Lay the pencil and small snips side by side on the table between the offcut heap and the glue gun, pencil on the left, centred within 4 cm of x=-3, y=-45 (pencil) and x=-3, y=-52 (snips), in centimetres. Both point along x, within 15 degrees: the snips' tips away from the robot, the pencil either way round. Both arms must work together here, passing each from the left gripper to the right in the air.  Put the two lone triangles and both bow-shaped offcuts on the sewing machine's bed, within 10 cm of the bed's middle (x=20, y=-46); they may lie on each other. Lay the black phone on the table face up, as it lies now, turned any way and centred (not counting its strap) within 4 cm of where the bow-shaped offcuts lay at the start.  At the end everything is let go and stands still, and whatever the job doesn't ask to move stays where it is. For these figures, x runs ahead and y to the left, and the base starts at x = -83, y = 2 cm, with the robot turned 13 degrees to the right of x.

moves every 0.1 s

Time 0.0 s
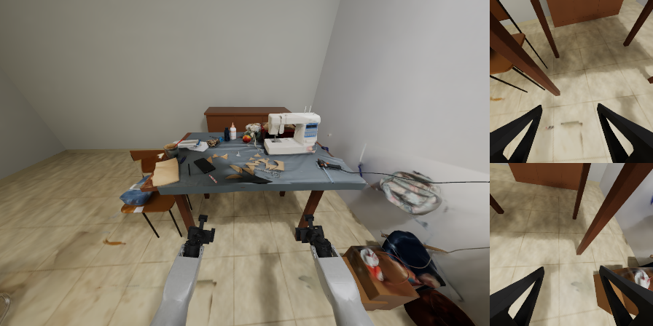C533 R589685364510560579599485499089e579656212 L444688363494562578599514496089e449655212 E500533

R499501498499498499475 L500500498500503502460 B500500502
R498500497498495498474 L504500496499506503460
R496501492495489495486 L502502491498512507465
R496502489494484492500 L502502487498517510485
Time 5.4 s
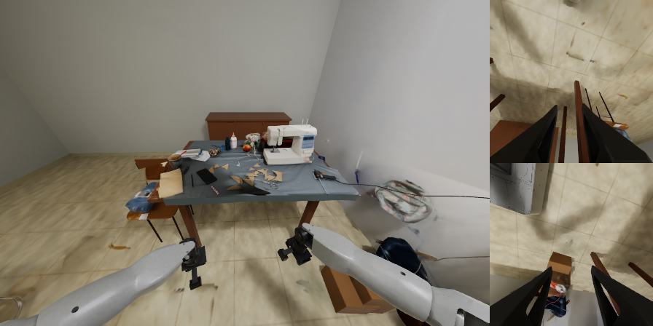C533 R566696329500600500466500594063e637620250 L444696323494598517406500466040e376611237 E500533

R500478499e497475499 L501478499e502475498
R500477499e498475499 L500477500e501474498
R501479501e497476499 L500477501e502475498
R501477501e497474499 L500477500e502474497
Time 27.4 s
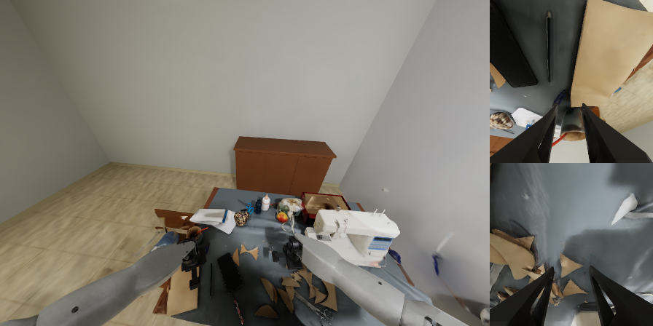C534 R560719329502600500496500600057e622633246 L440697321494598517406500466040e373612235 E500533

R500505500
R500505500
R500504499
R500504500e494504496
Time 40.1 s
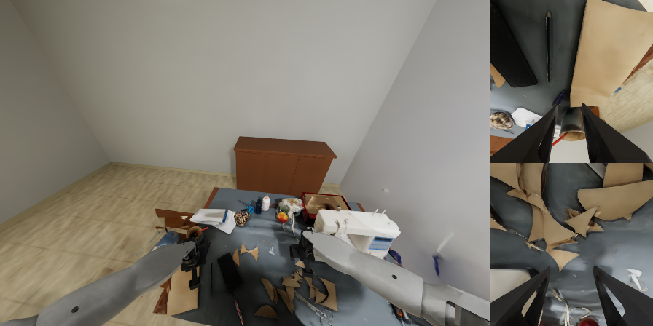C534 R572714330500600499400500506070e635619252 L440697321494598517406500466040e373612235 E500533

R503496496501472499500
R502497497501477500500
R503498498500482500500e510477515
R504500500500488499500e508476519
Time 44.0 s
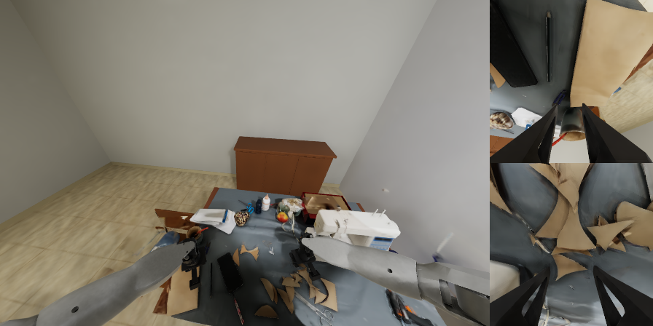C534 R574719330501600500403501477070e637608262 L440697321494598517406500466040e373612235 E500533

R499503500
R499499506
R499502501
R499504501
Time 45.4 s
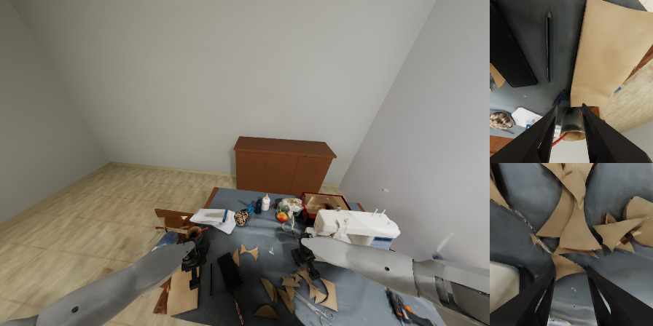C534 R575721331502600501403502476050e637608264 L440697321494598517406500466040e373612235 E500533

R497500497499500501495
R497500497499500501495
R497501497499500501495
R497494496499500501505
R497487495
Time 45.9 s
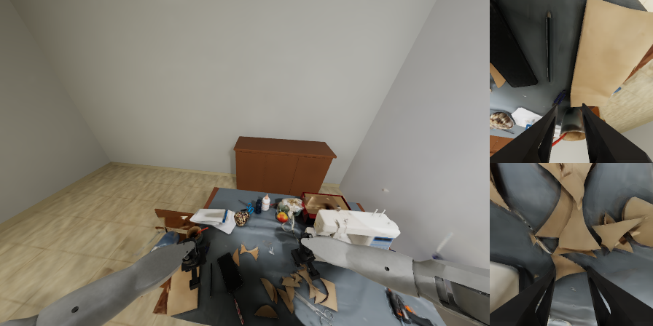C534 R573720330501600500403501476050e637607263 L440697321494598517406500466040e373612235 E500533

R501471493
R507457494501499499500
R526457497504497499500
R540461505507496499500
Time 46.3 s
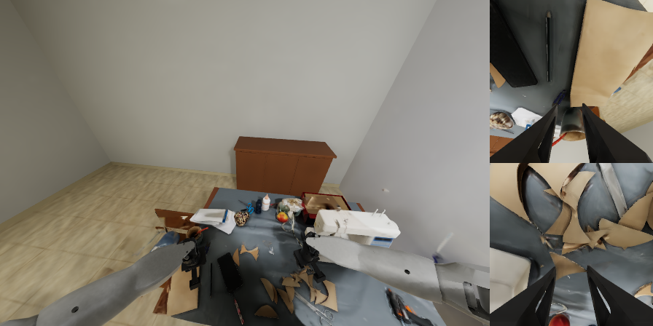C534 R575708326500600502404501472050e645601259 L440697321494598517406500466040e373612235 E500533

R561472505509495497500
R574479506510494496500
R579483504510493496500
R579483505511493496500
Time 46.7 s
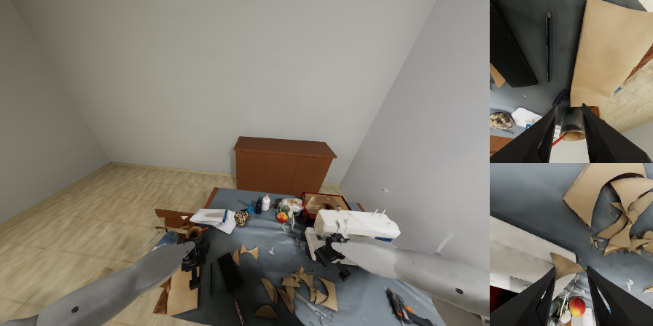C534 R601701328503599516408509463050e656589247 L440697321494598517406500466040e373612235 E500533

R576482506511494496500
R572481506511494497500
R561487508509495497500
R553493510507496497500
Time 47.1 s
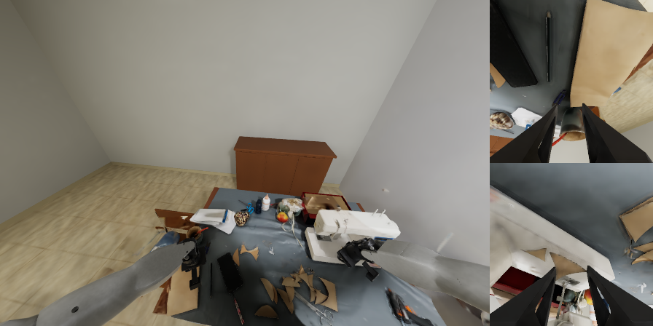C534 R627696330504595530412517456050e663580237 L440697321494598517406500466040e373612236 E500533

R535503515505498498500e501502494
R518510518e495512503
R506514515
R498519505
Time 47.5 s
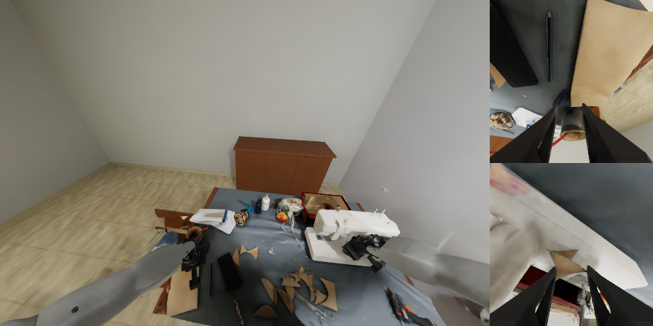C534 R635699337505594534413521456050e663582237 L440697321494598517406500466040e373612235 E500533

R496511500
R498501503
R500497503
R501497502
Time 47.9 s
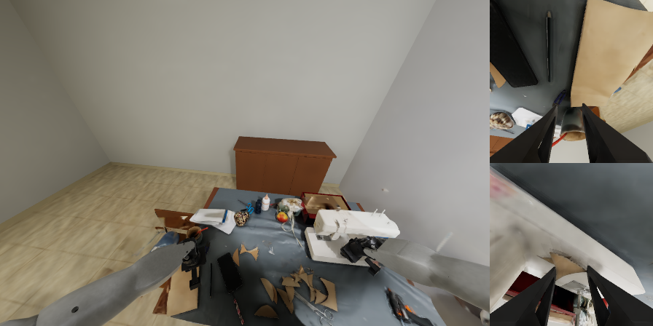C534 R634701337504594533413519455050e662584238 L440697321494598517406500466040e373612235 E500533

R501497502
R501497503
R501497502
R501498501
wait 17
R499499500500499500514
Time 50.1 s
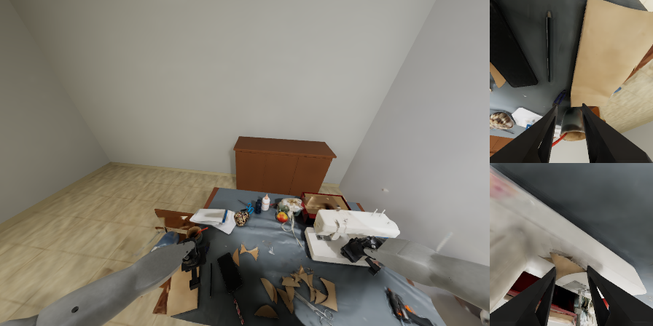C534 R634701337504594533413520455051e662584238 L440697321494598517406500466040e373612235 E500533

R500499500500499500512
R500499500500500500508
hold
hold
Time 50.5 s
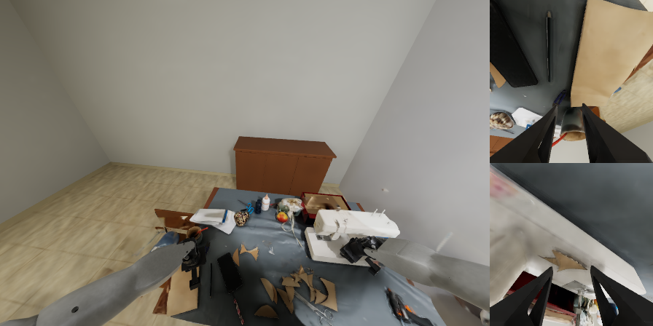C534 R634701337504594533413520455061e662583238 L440697321494598517406500466040e373612235 E500533

hold
R499493495
R499489490
R489483484500503501500
R487479480500507501500
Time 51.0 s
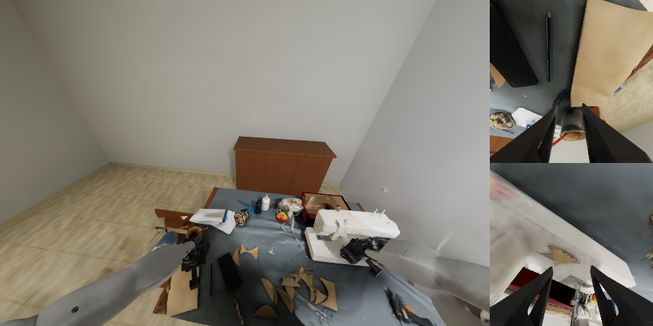C534 R631697334504594534412519458061e663582236 L440697321494598517406500466040e373612235 E500533

R468486488499514503481
R453498494498520504481
R438505500497523505491
R425507502497524507500
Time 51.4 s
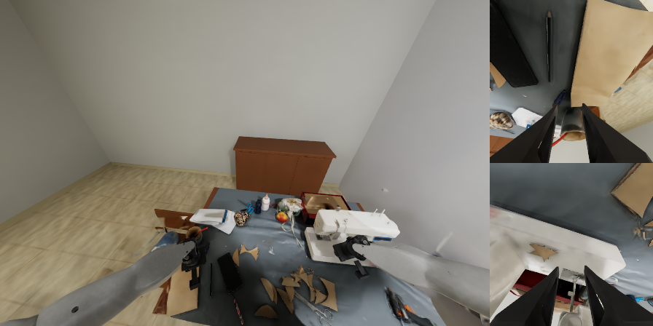C534 R617695333512595530402516488041e661586238 L440697321494598517406500466040e373612235 E500533

R427507504498525508500
R433507504499525507500
R439506502499526506500
R439505502498526507500e470537519
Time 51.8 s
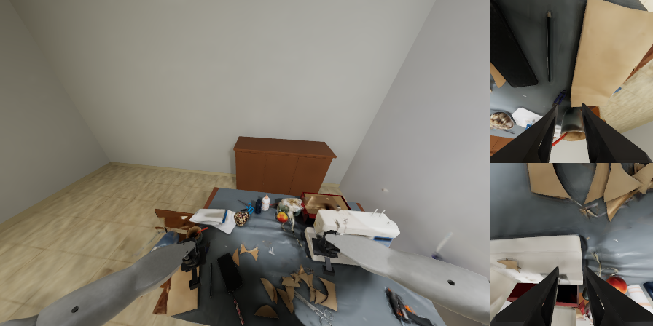C534 R594696335515596524404508527041e651599248 L440697321494598517406500466040e373612235 E500533

R439505503498526507500e467538518
R441508501498527507500
R443510498497526506500
R443507500498526506500
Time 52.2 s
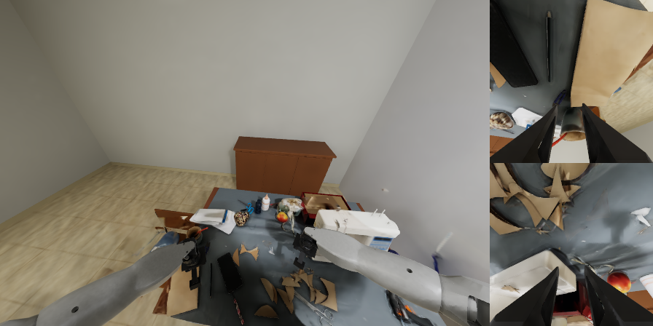C534 R573698337515597516422502562041e639612255 L440697321494598517406500466040e373612235 E500533

R442504503499527506500
R442503504499527507500
R441505503498527507500
R442506501497527506500
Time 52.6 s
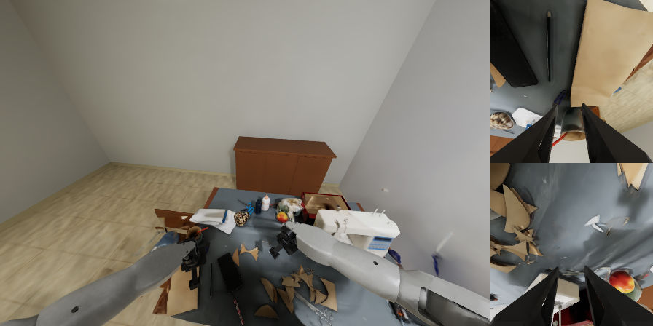C534 R553700339513599510453497588041e623623261 L440697321494598517406500466040e373612235 E500533

R440505501497527506500
R437504502498527506500
R436504503499526506500
R433504502498527507500
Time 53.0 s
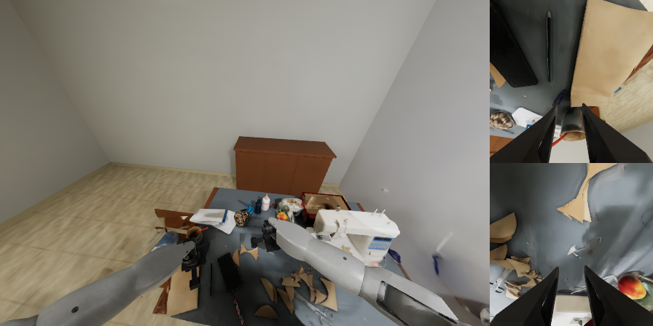C534 R531702342508600505491496600041e605632265 L440697321494598517406500466040e373612235 E500533

R434506501498525506500e439525498
R434507501498524506500e421535481
R445517498498519505500e418536469
R451529494497517505500e418532465
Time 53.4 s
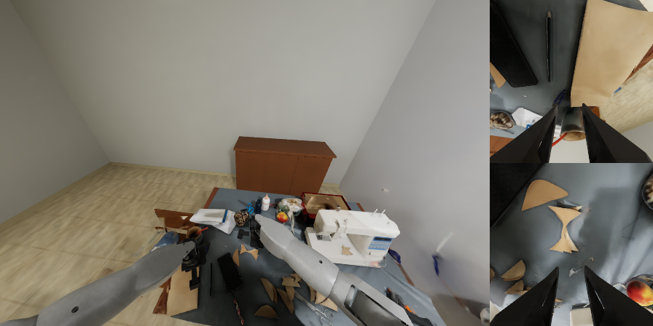C534 R514703345504600504517495598041e584641262 L441697321494598517406500466040e373612235 E500533

R464533490496512503500e433524468
R474530488497507502500e448517473
R482523489497503502500e464510479
R489516491
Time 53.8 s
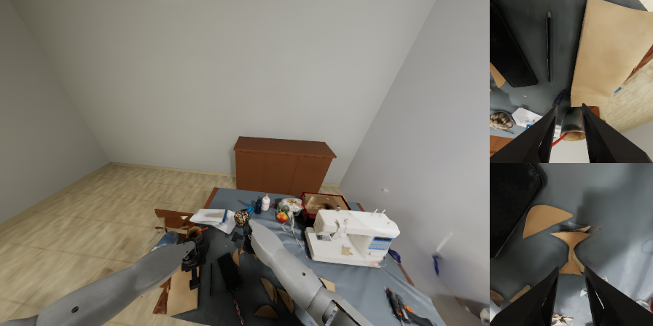C534 R506713342501600500526500597041e567648253 L441697321494598517406500466040e373612235 E500533

R495509496
R501505502
R501500502e487502492
Re488502492
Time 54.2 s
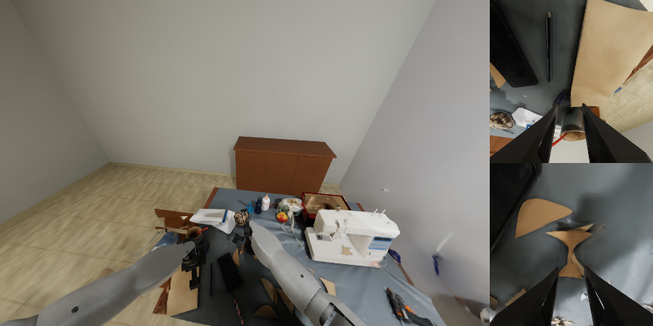C534 R509715344502600501527498596041e564649252 L441697321494598517406500466040e373612235 E500533

R494498498
R491500494
R495499497
R500498501
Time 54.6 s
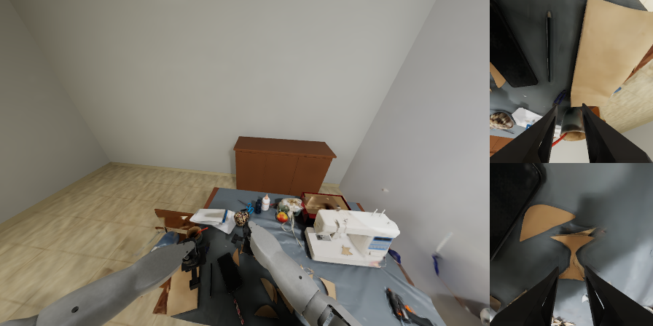C534 R506716343501600500526499597041e562649251 L441697321494598517406500466040e373612235 E500533

hold
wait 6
R498500501
R495501502
R493501503
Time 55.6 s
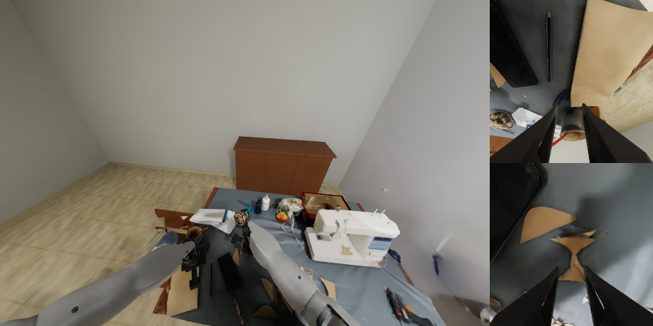C534 R505716342501600500526500597041e561649251 L441697321494598517406500466040e373612235 E500533

R495502503e482500495
R498504502e481501492
R495504499
R495508494
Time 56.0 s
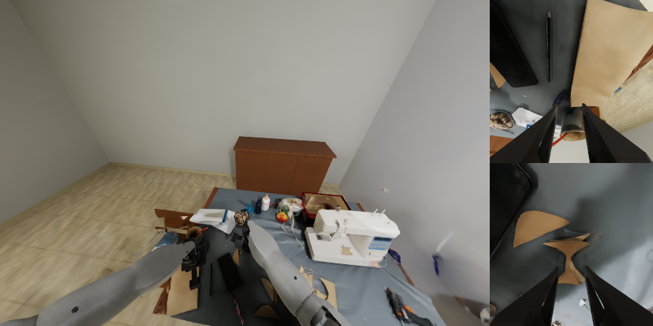C534 R505717344501600501526499597041e556649250 L441697321494598517406500466040e373612235 E500533

R498508497
R500506500
R499504500e490499495
R499503500e488499494
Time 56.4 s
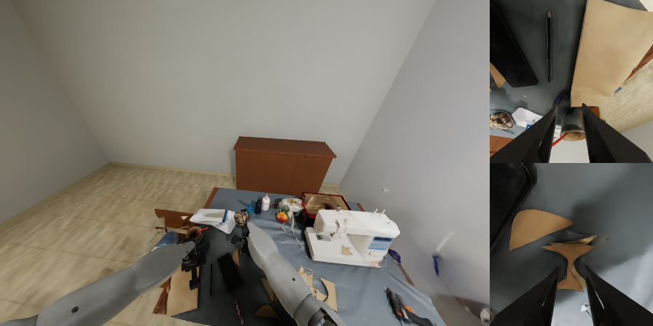C534 R505720344501600500525499597041e554649249 L441697321494598517406500466040e373612235 E500533

R497504498
R497505497
R498505498
R500500500
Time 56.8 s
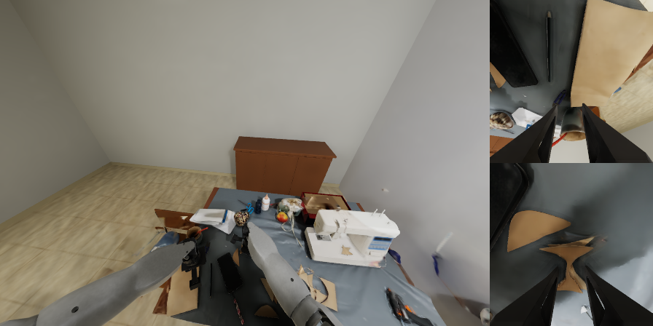C534 R505721345501600500526499597042e552649248 L441697321494598517406500466040e373612235 E500533

hold
R500500499
hold
R500501499
R500502499
R500502499500500500463
R500501499500500500463
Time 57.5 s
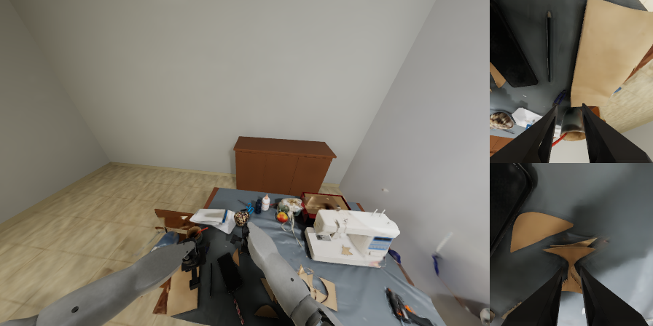C534 R504721344500600499526501597019e552649248 L441697321494598517406500466040e373612235 E500533

R502501501501500499478
R503501502
R503501502
R503501502
R503495502
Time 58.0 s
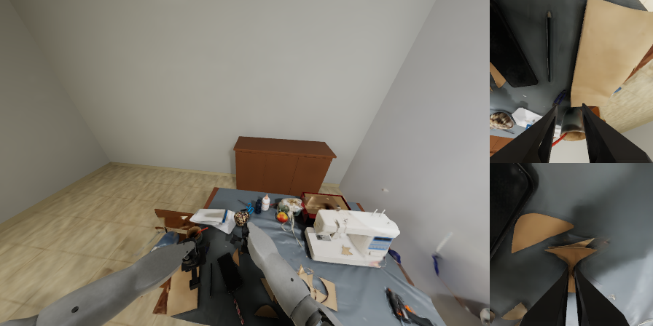C534 R504721344500600499526501597010e552649248 L441697321494598517406500466040e373612235 E500533

R503489502
R502477501
R502467502
R505473504e503500498
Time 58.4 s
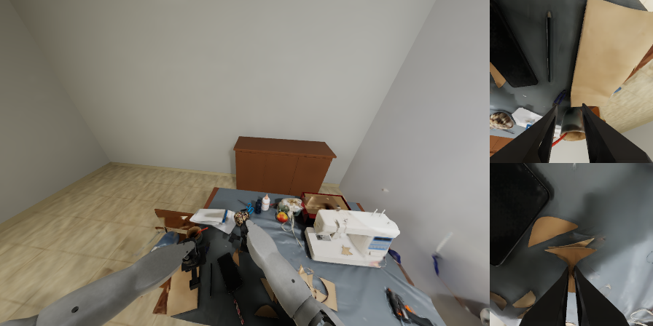C534 R503713343500600499525501597010e553650248 L441697321494598517406500466040e373612235 E500533

R506482504e498500497
R502491502
R497497498
R497499498
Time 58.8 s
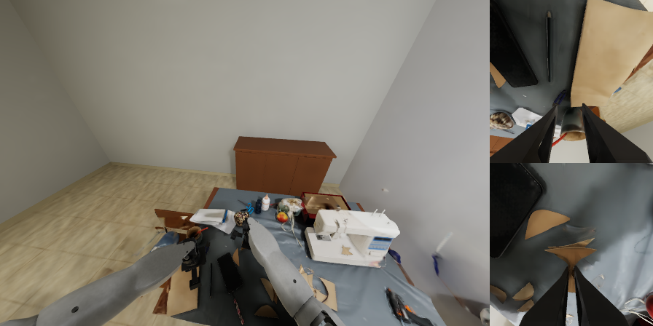C534 R506710344501600501526499596010e554650248 L441697321494598517406500466040e373612235 E500533

R498498499
R499498500
hold
R500498500
R500498500
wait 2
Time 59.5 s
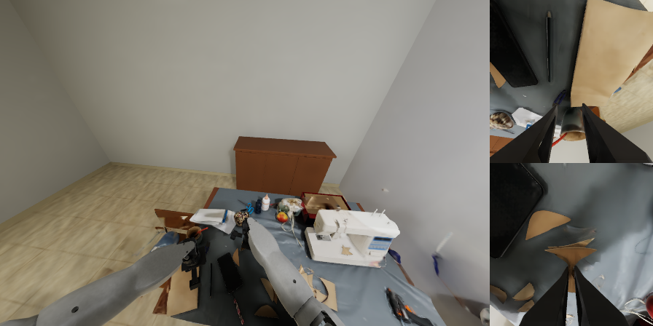C534 R505710344501600500526499596007e553650248 L441697321494598517406500466040e373612235 E500533

hold
hold
hold
hold
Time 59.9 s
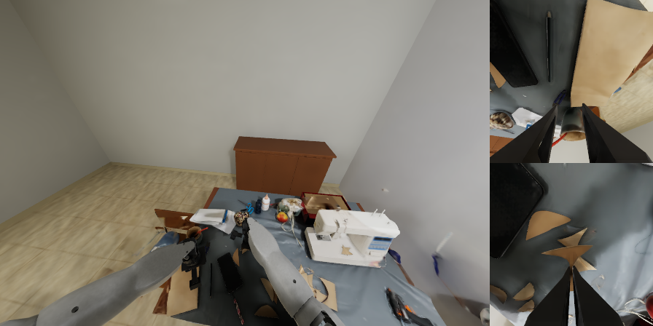C534 R505710344501600500526499596004e554650247 L441697321494598517406500466040e373612235 E500533

R500500500
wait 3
R507498499
R514497498501499500500
R533496495503498499500
R552496493504498498500
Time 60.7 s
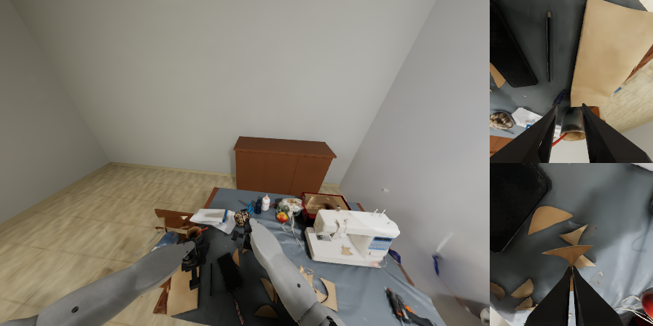C534 R509707343500600504523496597004e558651244 L440697321494598517406500466040e373612235 E500533

R572496491505498497500e542510469
R580495489506498497500e546508465
R578494486506497498500
R576495485506496498500
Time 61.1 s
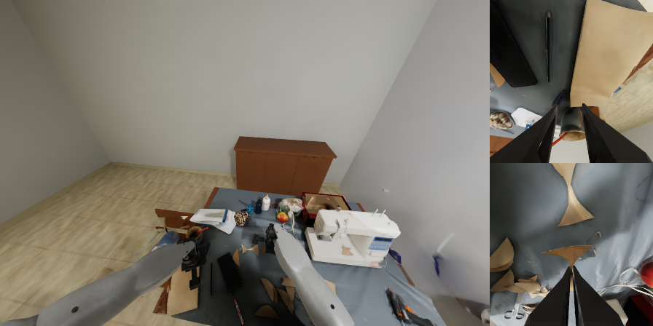C534 R538705339502599512519488598004e575654232 L440697321494598517406500466040e373612235 E500533

R577494486506497497500
R580492488507497497500
R578492487507497497500
R577492486506497497500e556485470
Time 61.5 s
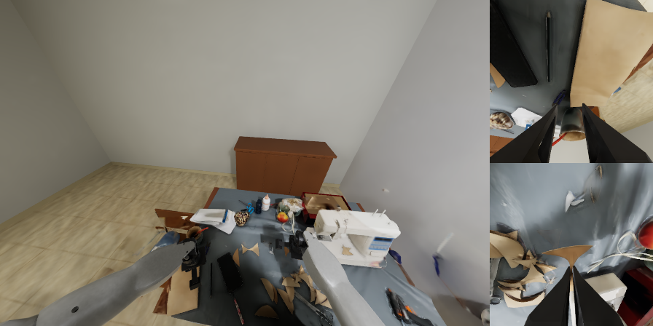C534 R567702336503598522515478596004e594653220 L440697321494598517406500466040e373612235 E500533

R576493485505496497500e556482470
R580491487506496497500e553479469
R584489487507497497500
R578492485506496497500
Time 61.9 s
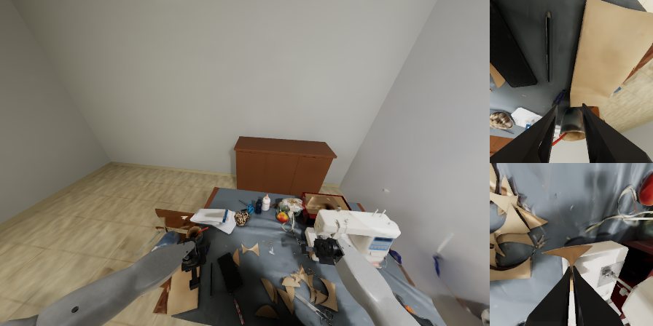C534 R597698332504595531509468594004e612646208 L440697321494598517406500466040e373612235 E500533

R573493484505496497500
R572493484505496497500
R568493486505497498500
R567493487504497498500
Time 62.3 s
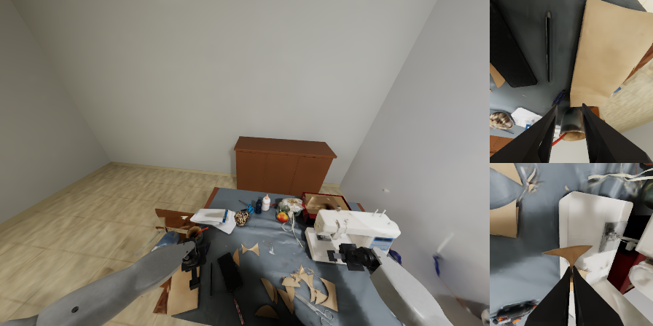C534 R624695328503592540503460592004e624638198 L440697321494598517406500466040e373612236 E500533

R551498496502498498500e525479493
R539501506502499498500e519485505
R523503518
R514500528
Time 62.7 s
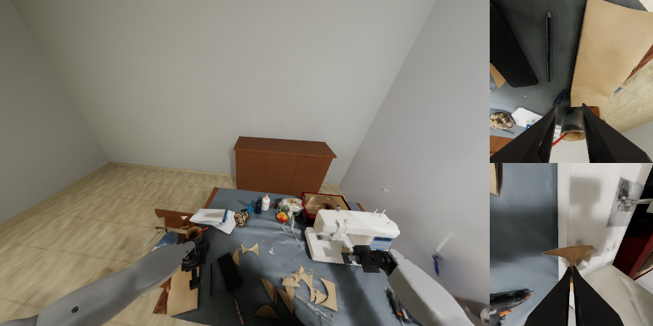C534 R638697329505591541501459591004e630634199 L440697321494598517406500466040e373612235 E500533

R506500534
R505500535
R505499529
R503499522
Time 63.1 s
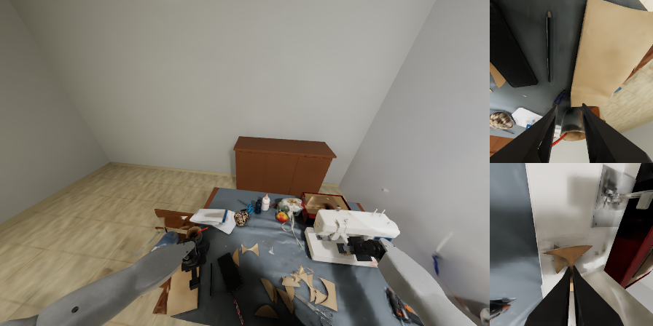C534 R639698340505591542501458591004e629636209 L440697321494598517406500466040e373612235 E500533

R502497512
R501498505
R501497502
R501498501
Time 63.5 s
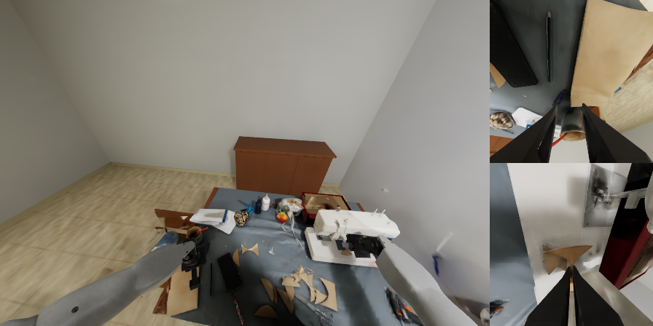C534 R640698343505590542501458591004e629636212 L440697321494598517406500466040e373612235 E500533

R501498501
R501498501
R501498501
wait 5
R500499500500499500518
R501499500500499500518
R501499499500500500512
